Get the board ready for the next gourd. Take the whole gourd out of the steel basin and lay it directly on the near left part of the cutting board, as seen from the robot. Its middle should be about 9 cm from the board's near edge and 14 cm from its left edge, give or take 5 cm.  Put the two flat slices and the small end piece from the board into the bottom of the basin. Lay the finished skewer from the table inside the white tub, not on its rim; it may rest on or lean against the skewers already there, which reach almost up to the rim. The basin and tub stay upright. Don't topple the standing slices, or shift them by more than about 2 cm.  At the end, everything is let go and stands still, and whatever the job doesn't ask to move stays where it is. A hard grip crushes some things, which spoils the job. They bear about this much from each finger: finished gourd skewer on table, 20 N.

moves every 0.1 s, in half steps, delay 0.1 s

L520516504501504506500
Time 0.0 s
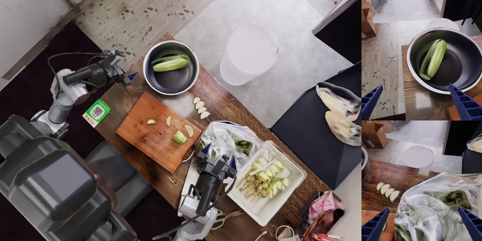C587 R542777233538557573589500454104e484750129 L447780325564559549561501421103e364774256

L537532509499510512500
L552542509498514514496e506484566
L554546513499514516500e505478574
L551546512501514517500
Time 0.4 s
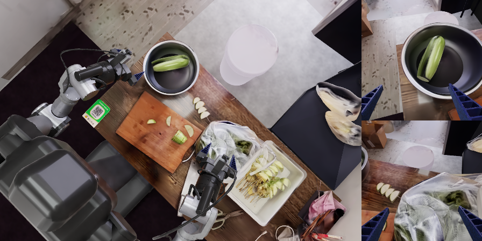C587 R542777233538557573589500454104e484750129 L455787327562565545555505417101e367772264

L553544511500514515500
L553546511499514516500
L554548513499514516500e538472553
L554546513499514518494e538468553
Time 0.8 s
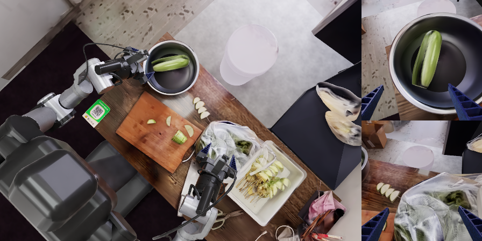C587 R542777233538557573589500454104e484750129 L466796329558572538545511412100e374768273

L551548514499514518494
L551542510500512515500
L529528506501506511500
L526522504500506509500
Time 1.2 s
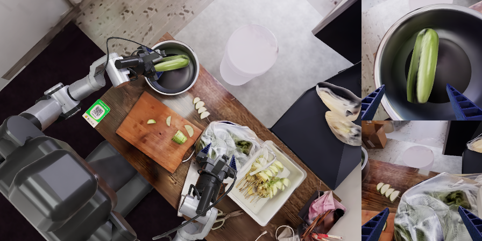C587 R542777233538557573589500454104e484750129 L475805332553578534536515408095e383762281

L526524508499508507500e526476523
L526522504499508507500e523476522
L517518508502504508500
L517514503501504506500
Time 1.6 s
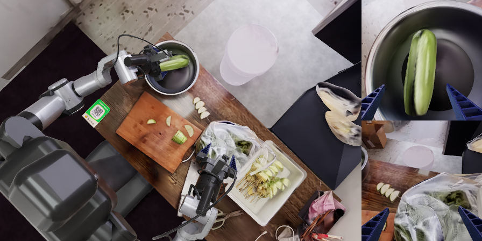C587 R542777233538557573589500454104e484750129 L480809333550581531531516406095e388759284

L514512502
L510510502499502503500
L509510500499504503500
L510508502499504503500
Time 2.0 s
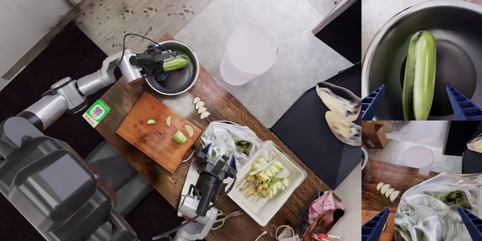C587 R542777233538557573589500454104e484750129 L483811334549582530529517406095e392757285

L511508499e510484513
L509506500500502504500e508484514
L503504503
hold
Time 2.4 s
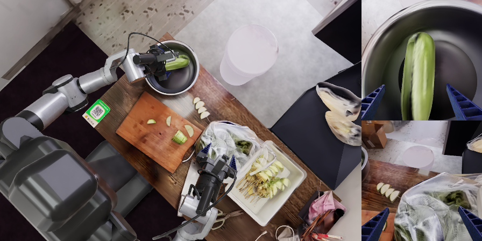C587 R542777233538557573589500454104e484750129 L485813334548583529527517405095e394754287

hold
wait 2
L505526502
L511550506
L508554507
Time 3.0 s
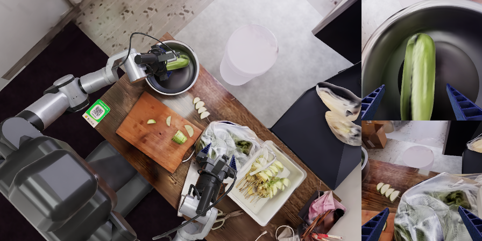C587 R542777233538557573589500454104e484750129 L486816334548583529526517405095e395754286

L507546510
L506536508
L504530505
L503518503
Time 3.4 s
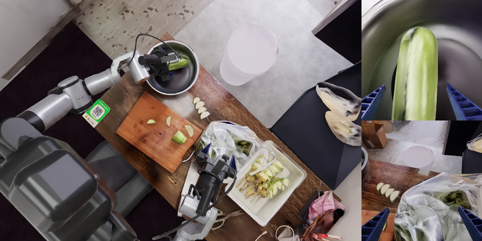C587 R542777233538557573589500454104e484750129 L488825336548583529526518405095e399752285

L501510502
L501504502501500497460e497496508
L502502499501500497460e494496507
L498500501501500502464
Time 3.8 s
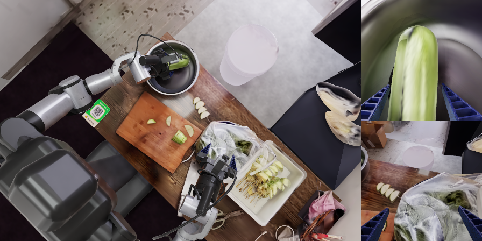C587 R542777233538557573589500454104e484750129 L488826336548583529527517405072e400752285

L499500498500500500481
L500502500500500500481
L500502500500500500482
L498474496
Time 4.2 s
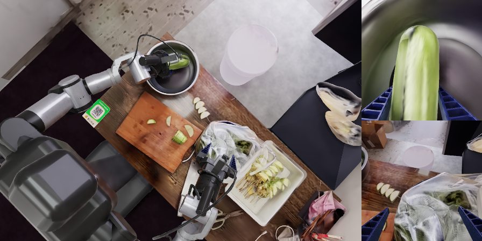C587 R542777233538557573589500454104e484750129 L488826336548583529527518405064e399752286

L497446493
L499414478501510497490
L497398460503518497490
L499434474503512497490
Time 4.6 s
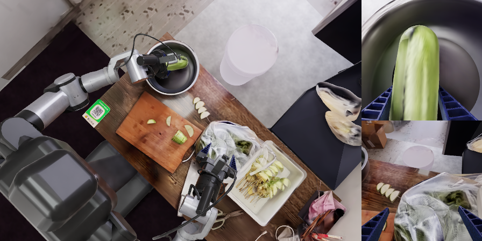C587 R542777233538557573589500454104e484750129 L486816332547584526522517404064e395752288

L506474495502504495490
L500496504
L502492505
L506490504
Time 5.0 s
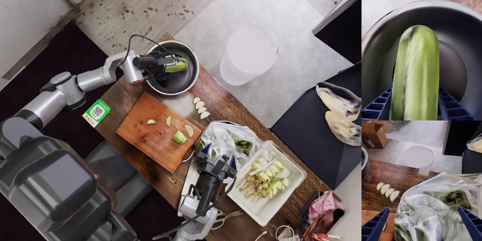C587 R542777233538557573589500454104e484750129 L485811329549584525519518403064e392753289

L504490505
L504492505
L503496503
hold
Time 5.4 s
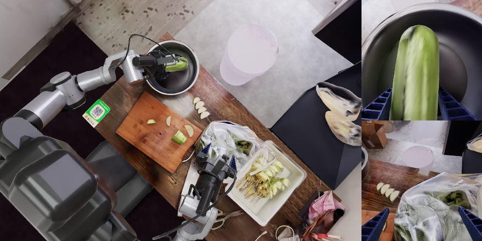C587 R542777233538557573589500454104e484750129 L486810330550583525519518403064e391753289

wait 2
L493482479500506500490
L486466456500514500490
L483466439500518500490
L478476433500518500490
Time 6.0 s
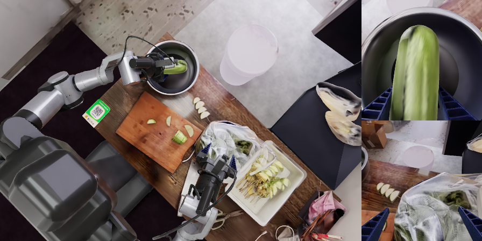C587 R542777233538557573589500454104e484750129 L484806324552583522513518403064e388754289

L477482429500518500490
L486490454500512500490
L487498453500512500490
L479502439501514502490
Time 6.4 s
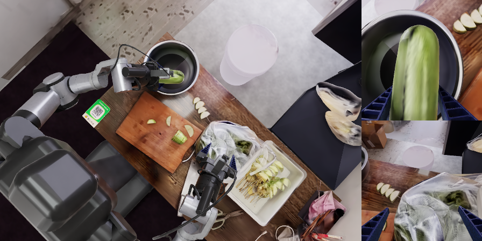C587 R542777233538557573589500454104e484750129 L481802313554582517503518402064e383757289

L474502424498518501490
L483500448498512501490
L482506451500512500490
L478510437500514500490
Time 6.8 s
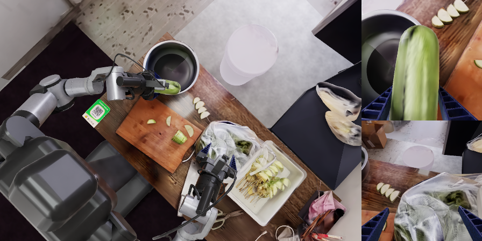C587 R542777233538557573589500454104e484750129 L477802302555583511494518402064e378759287

L475514426501518502490
L482510451500512500490
L482512451498512501490
L478516437500514500490
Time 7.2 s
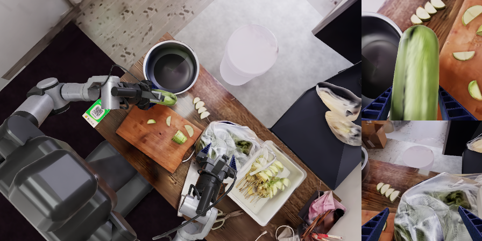C587 R542777233538557573589500454104e484750129 L473803290556583506484518403064e373761285

L477518425500518500490e477520473
L483514448498512501490
L484514450498512501490
L478520437500516500490
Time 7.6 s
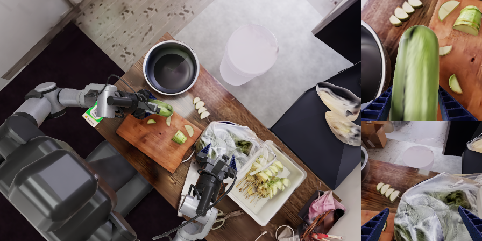C587 R542777233538557573589500454104e484750129 L470806279557582501475518405064e369764281

L474524424498518501490
L481516449498512501490
L484518450500512500490
L480524441500514500490
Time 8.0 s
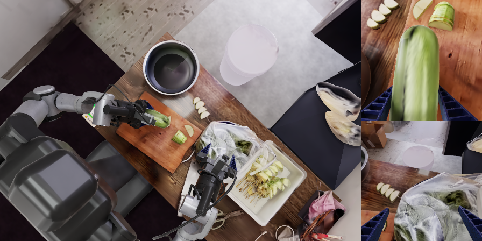C587 R542777233538557573589500454104e484750129 L466809268556582495466518408064e366766278

L474530424498518501490
L485518452498512501490
L485520456498510501490
L485522456500510500490
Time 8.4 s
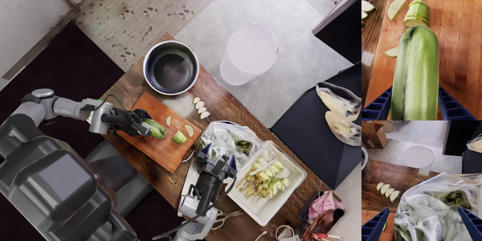C587 R542777233538557573589500454104e484750129 L463814258556582490457519412064e362767275

L481526449499512503490
L489516466498510501490
L491516471
L489518476
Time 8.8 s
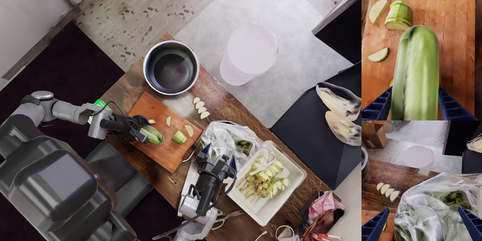C587 R542777233538557573589500454104e484750129 L460817251555582487451519415064e361768273

L491516476
L493512479498502501490
L492510482
L493510485
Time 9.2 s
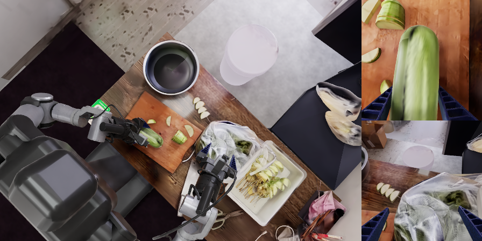C587 R542777233538557573589500454104e484750129 L459820248555582486451518415064e360769271

L495510485
L495510485
L494510483
L495508489498502501518
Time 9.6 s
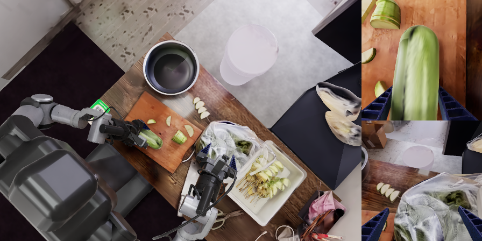C587 R542777233538557573589500454104e484750129 L459821246555583486450518415064e359769270

L496504491498502501518
L496504495501500502513
L494504496
L494504492
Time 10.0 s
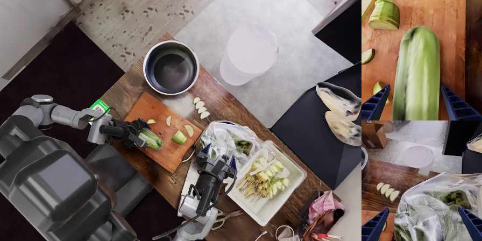C587 R542777233538557573589500454104e484750129 L459821246555582486450519415080e359769270

L495504494
L496504495
L497504497
L497502499
